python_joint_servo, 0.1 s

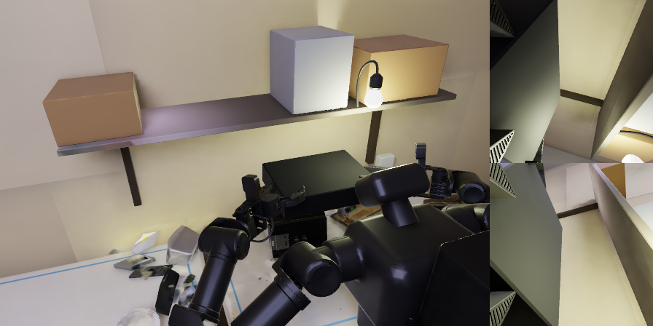R joints 33 -56 -46 -155 -97 30 2, 373 -123 431, 64 76 -8, 73 -64 -23, 108. L joints 20 59 36 -147 94 34 -7, 380 119 432, 59 -81 -7, -78 -59 24, 108. Camera -503 522 1060, 84 -23 -48, -29 -96 -4
right.servo_j([0.569, -0.973, -0.805, -2.703, -1.691, 0.517, 0.035])
right.gripper.move(0.108)
left.servo_j([0.341, 1.025, 0.633, -2.563, 1.649, 0.594, -0.128])
left.gripper.move(0.108)

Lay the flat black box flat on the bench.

right.servo_j([0.633, -0.851, -0.657, -2.741, -1.479, 0.452, 0.140])
left.servo_j([0.432, 0.896, 0.579, -2.588, 1.476, 0.557, -0.254])
